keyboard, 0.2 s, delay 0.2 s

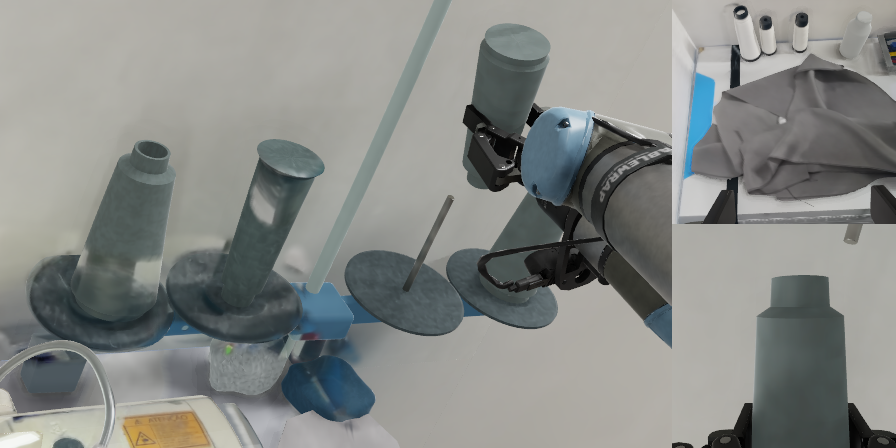R 343 470 1058, -53 0 85, -82 26 -51, 58. L -320 414 263, -22 87 44, 89 -1 45, 88. Camera 710, 19 52 84, 94 -34 0

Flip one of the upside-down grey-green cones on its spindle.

R> d7 s4 i12 l20 x41
